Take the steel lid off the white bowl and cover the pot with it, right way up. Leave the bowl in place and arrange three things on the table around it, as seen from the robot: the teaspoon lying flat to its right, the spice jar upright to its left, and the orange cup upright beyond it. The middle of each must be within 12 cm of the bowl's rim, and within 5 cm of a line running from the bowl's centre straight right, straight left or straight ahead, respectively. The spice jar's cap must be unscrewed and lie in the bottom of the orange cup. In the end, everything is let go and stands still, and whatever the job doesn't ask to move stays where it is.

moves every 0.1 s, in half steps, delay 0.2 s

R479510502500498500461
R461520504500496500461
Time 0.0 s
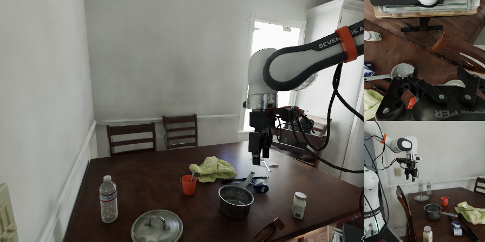C513 R567565385507599488434495425089e648470313

R434530506501492502465
R416538509503488501475
R405540509501486504485
R399540511501486504500
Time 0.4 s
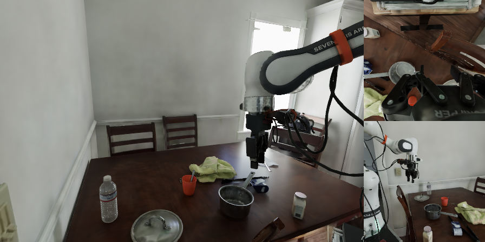C513 R562569386506599490437496423054e645468317

R397538512501484504500
R396538515501484502500
R396538515499482503500
R396538513500482504500
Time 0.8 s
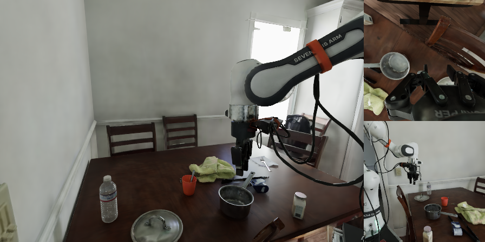C513 R548576387506600493443497418050e635465325

R396540515500480504500
R396540513500480504500
R396540513500480504500
R396540513500480504500
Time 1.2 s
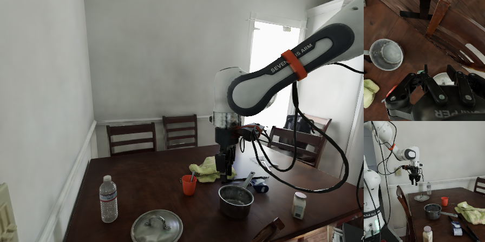C513 R536582388506600494451498413050e623464332

R396540513500480504500
R394540515500480504500
R394542515500480504500
R394542515501480504500
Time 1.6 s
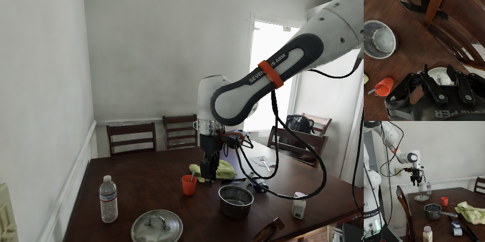C513 R525587389505600496457498410050e613465338

R395544517501480504500
R397544516502480506500
R398544518504480505500
R398544520504478505500
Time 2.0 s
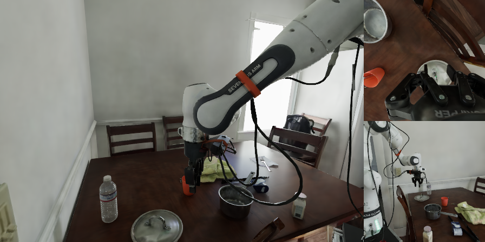C513 R512593390503600496465497406050e602468344

R398542520503478503500
R400540519503480503500
R421530518503484503500
R429528517503486503500
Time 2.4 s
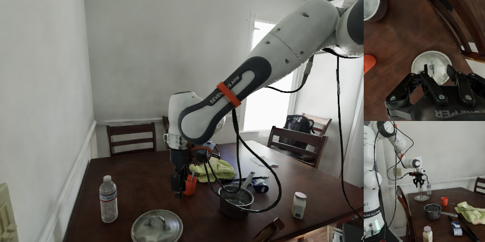C513 R498600391502600498474498404050e591473350

R437524516503486503500
R441520514503488503500
R445516513503488503500
R457512510503490503500
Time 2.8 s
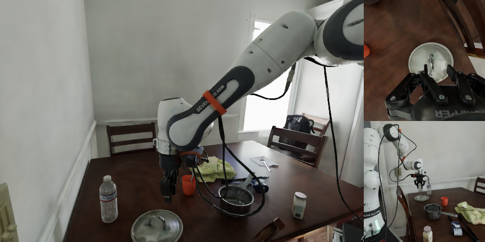C513 R492604392502600498477499403050e585476352

R461510509503492503500
R465508509503494501500
R467508509501494502500
R467508509
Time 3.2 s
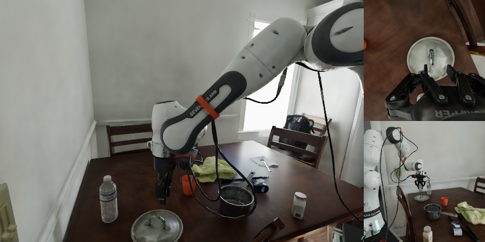C513 R488606393501600499480499402050e582479354

R469510508
R471508507
R477504507
R481502505
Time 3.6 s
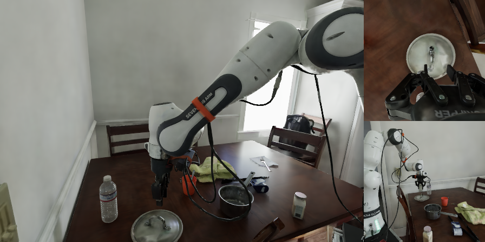C513 R485608393501600499480499402050e580481355

R485498506
R487496505
R487496505
R489496504
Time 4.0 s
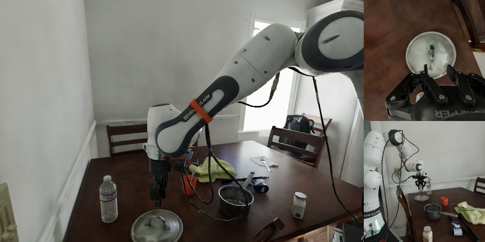C513 R484608393501600499480499402050e579481355

R491498504
R494500502
hold
hold
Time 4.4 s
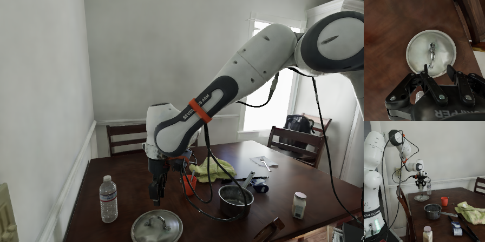C513 R483608394500600499482499402050e578482355

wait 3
R500516500
R500536500
R496558501500502500500
R493576503501504502500
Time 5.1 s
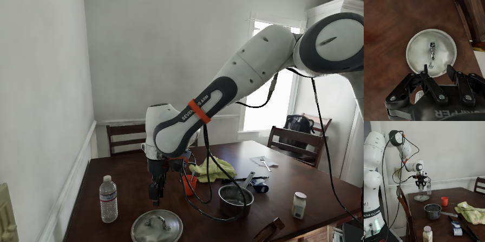C513 R483609394501600499482499402050e577483356

R490578506503504503500
R488574507503506503500
R488562507503506503500
R486550508503508503500
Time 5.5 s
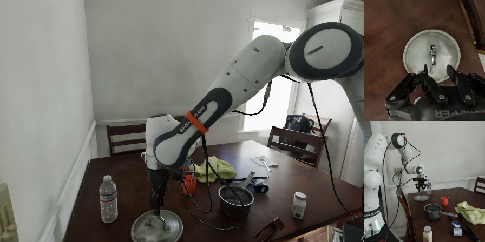C513 R483620394502600499483499402050e574487358

R488538509503508503500
R488532509503508503500
R490526508503508503500
R490524508503508503500
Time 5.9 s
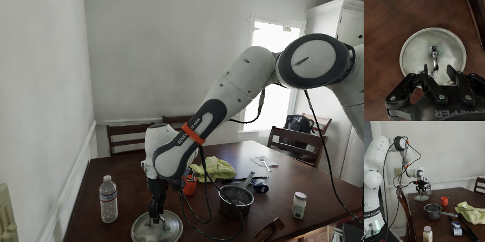C513 R482627394502600498482498402050e570491360

R492516507503508503500
R493510509503508503500
R495504508505508502500
R495502508505508502500
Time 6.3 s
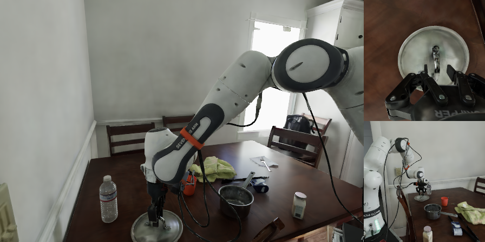C513 R482629394502600498482498402050e569492360

R495502508505508502460
R496502506503506503460
R498502505503506503460
R499502503503504501464
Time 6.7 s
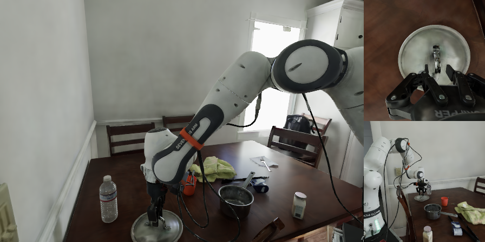C513 R481629394501600499480499402036e569492360

R502502499503502501475
R502500499500500500485
R504500499500500500487
R504500499500500500487
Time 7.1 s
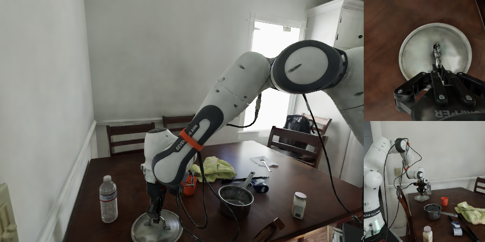C513 R481629395500600500479500402013e569492360

R504500499500500500487
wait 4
R504494499
R504488499
R504476499
R504464499
R504440499
R504418499
R506406498
R509402495
R512424493
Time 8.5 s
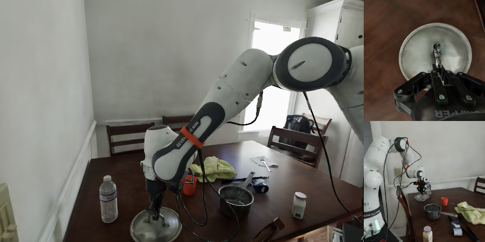C513 R480624396499600501479501402013e570490359

R513448490
R513468490
R513478490
R512480491
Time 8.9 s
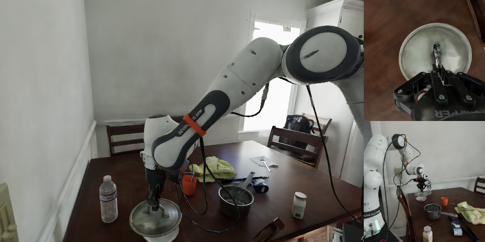C513 R480617396499600501479501402013e573486357

R508480493
R502482495
R500486496
R498494494
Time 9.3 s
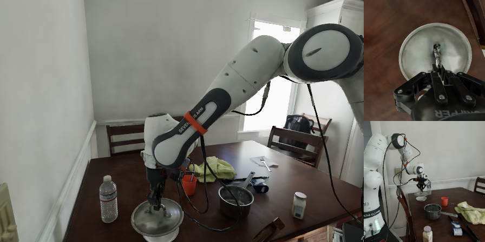C513 R481615395501600501479501402013e574486357

R499502496
R499506498
R500506500
R499504503
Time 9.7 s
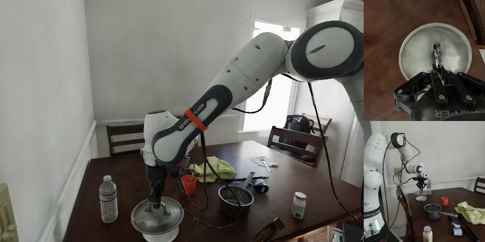C513 R482614394501600500478500402013e575485357

R496504501
R496502501
R496502501
R496502501
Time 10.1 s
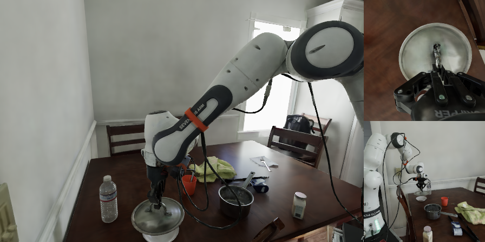C513 R482614395501600499478500403013e576484357

R496502501
R496502501
R515498511501502502490
R536494520501506502490
R561488530501516502490
R580480535501524502490
R592472537503530501490
R596468538503536501490
R597468535505540502490
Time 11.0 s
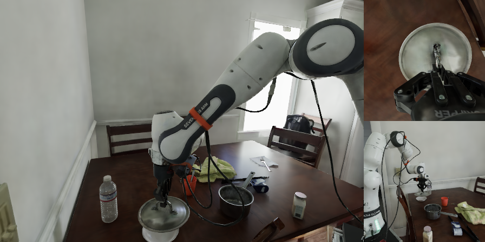C513 R490614400501600498470499405013e579482358

R598468532505542502490
R598470531505542502490
R598472531503542503490
R596472531503542503490
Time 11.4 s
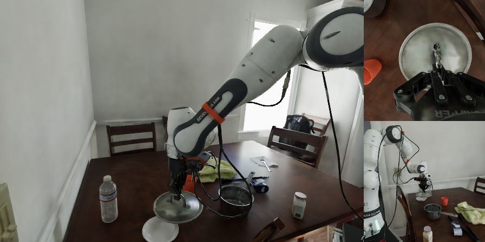C513 R503611406501600499454499411013e586477356

R596474531503542503490
R594476532505542502490
R594476532505542502490
R591476531505542502490
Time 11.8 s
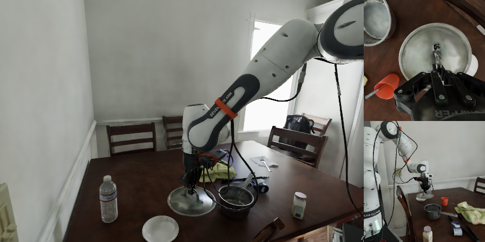C513 R518609412501600499437500423013e594473355

R591478531503542503490
R592478533503542503490
R592480533503542503490
R590482534503542503490
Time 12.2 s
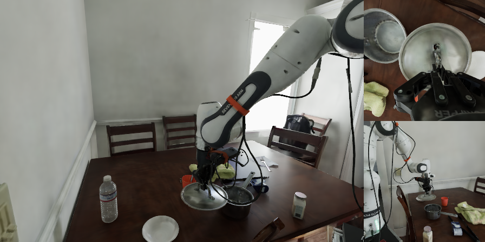C513 R530607417501600499425500434013e599471353

R590484532505542502490
R588488532505542502490
R588490532505542502490
R588496534505540502490
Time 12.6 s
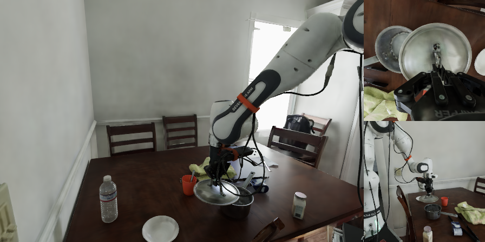C513 R543607423500600499414500449013e604469352

R588498534505540502490
R581506533505538502490
R574510529504536500490
R548506518503526501490
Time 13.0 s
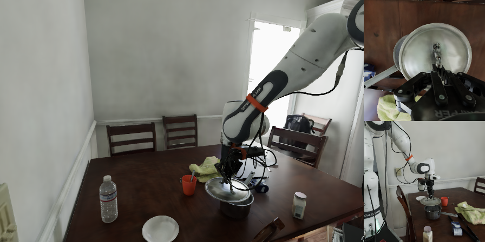C513 R556608428500600500406500465013e608468352

R536512514503520501490
R527516513503516501490
R520516512504514500490
R515522511504512500490
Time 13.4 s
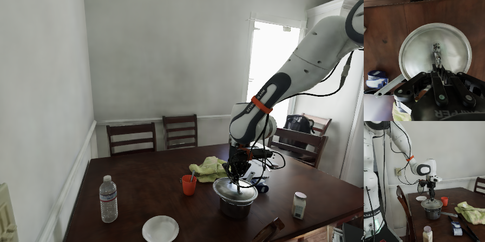C513 R564610431500600500403500475013e609468353

R511526511504510500490
R508526510503510501490
R505526509503508501490
R504524509502506499490
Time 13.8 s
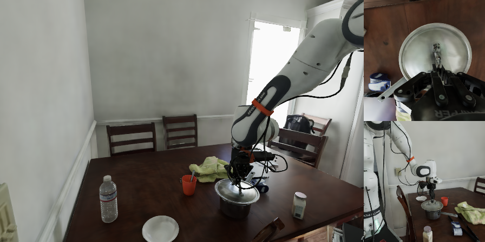C513 R565613431499600500403499477013e608468355

R502522510
R502522510
R500522511
R498518511
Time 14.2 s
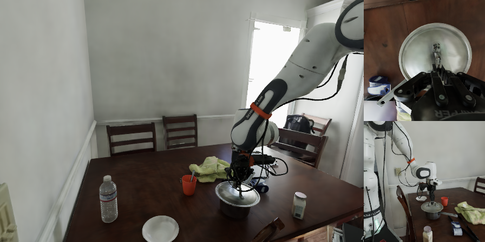C513 R566615431500600500402500479013e607469356

R497512510
R498508507
R498506507
R498506507
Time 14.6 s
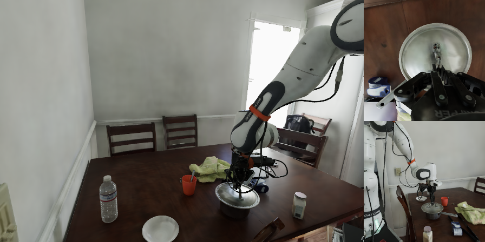C513 R566617431500600501402500479013e606470357

R498506507
R498506507
R498506505
R498506505
R498506505
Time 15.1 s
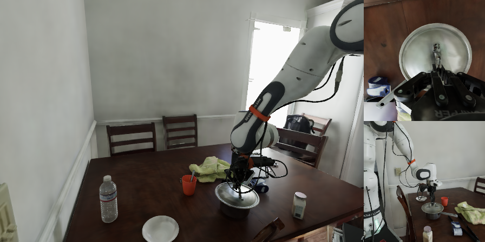C513 R566617432499600501402500479013e605470357

R498506505
R499506503
R501506502
R500506500
R502506499
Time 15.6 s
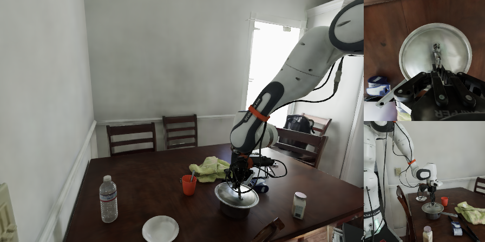C513 R565617432499600501402500479013e605470358

R502506499
R502506499
R502506499
R502506499500500500527
R502506499500500500527
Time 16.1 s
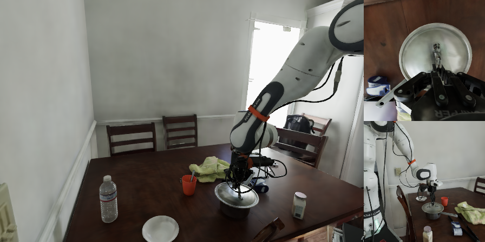C513 R565617432499600501402500479013e605470358

R502506499500500500527
R501500497500500500517
R499490498501500502507
R497484499
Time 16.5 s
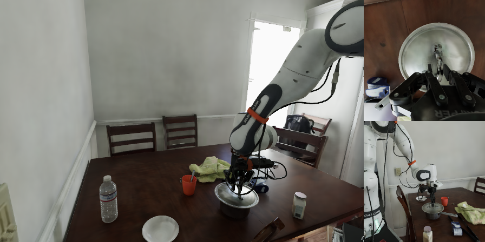C513 R566620432500600501402501480041e604471359

R497484499
R500486496
R502488495
R503492492
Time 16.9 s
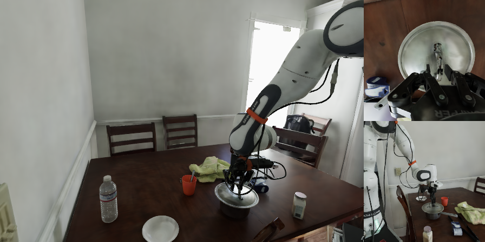C513 R565619433500600502402500480039e604471359

R505496492
R506500489
R507480491
R504460494
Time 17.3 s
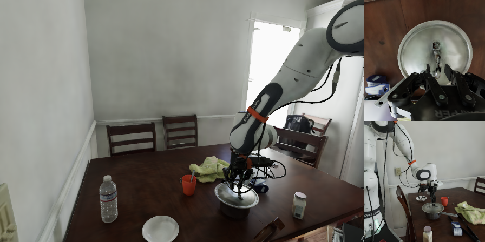C513 R565618433499600502402499480039e605470357

R496438501503508497500
R490422508507514495500
R473422519513526495500
R458428529519534493500
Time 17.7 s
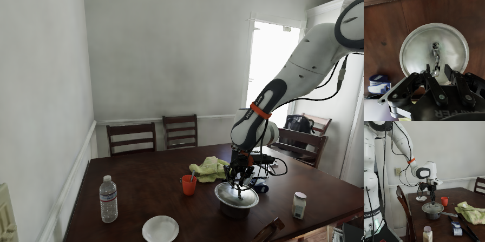C513 R565610433499600504402499483039e609468354

R441448542521540492500
R430464551522542489500
R422484558522544489500
R416498565524544489500
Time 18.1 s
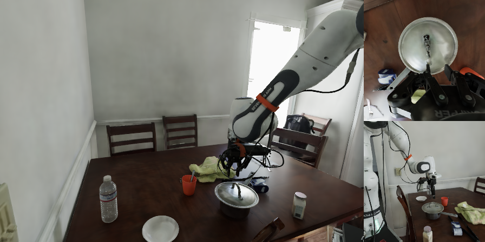C513 R559601436501599512400501497039e611467351

R413514568524544489500
R410524572523544487500
R409532574523546487500
R408534577525546488500
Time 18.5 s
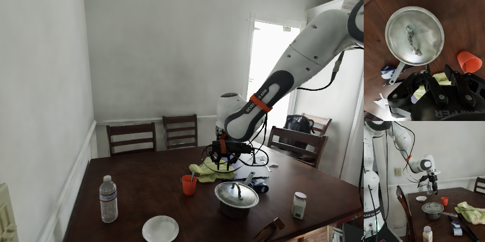C513 R548599443507597522402503518039e605469353

R408538579525546488500
R411540580527544487500
R413542581527544487500
R417542579527542487500
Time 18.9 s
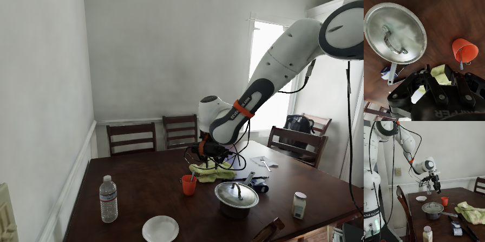C513 R536601450516595528408504539039e593475359

R434538567522532489500
R440536562520528490500
R451532556521524492500
R456528552519522493500
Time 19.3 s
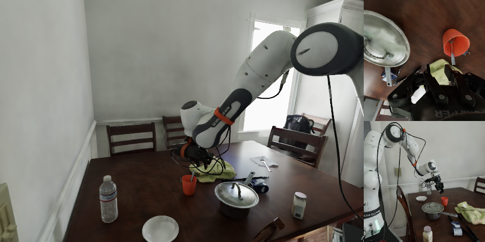C513 R527605457524591533416503554039e582482363

R460526546517518493500
R469524536514514492500
R474524532510510494500
R477524528510508494500
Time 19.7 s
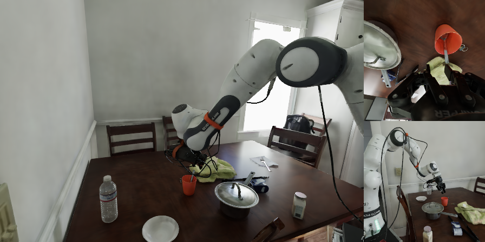C513 R522607461528589535421501561039e576487365

R476524527509508495500
R476524527509508495500
R473526525509508495500
R475526523507506497500
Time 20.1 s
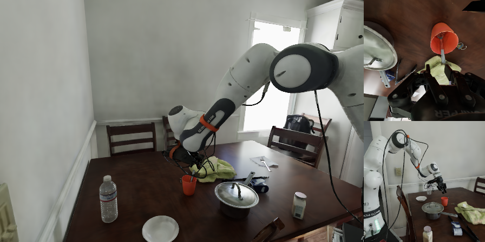C513 R521607463530588536422501562039e574490366

R479526519507506497500
R484524515506506498500
R485520512506506498500
R487518511505504496500
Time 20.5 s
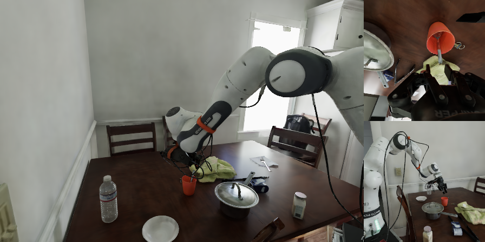C513 R519608465530588537422501563039e573492366

R488518509505504496500
R488518509505504496500
R490518508506504498500
R492514507
